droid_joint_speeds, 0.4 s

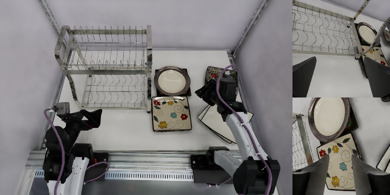R joints 2 58 43 -23 -8 37, 304 -252 180, 78 17 -61, -25 -80 -55, 43. L joints 0 0 35 -41 11 -25, 154 258 262, 97 -20 -13, -13 -89 43, 90. Camera -176 8 968, 50 2 -87, 2 -100 0

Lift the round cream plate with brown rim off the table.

[-0.25, 1.15, 0.24, 0.52, -0.65, 0.37, 0.53, 0.00, 0.00, 0.00, 0.00, 0.00, 0.00, 0.00]
